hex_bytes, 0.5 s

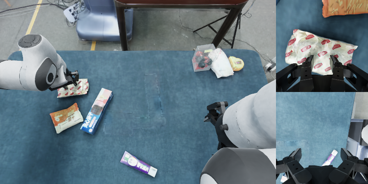R 198 446 57, 2 100 1, 8 1 -100, 85. L -335 729 346, 0 100 1, -92 0 -39, 35. Camera 770, 0 92 39, 100 0 0

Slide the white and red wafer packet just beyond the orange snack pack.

8008008008008008000007EB8305BC7F67FB7FA3BB
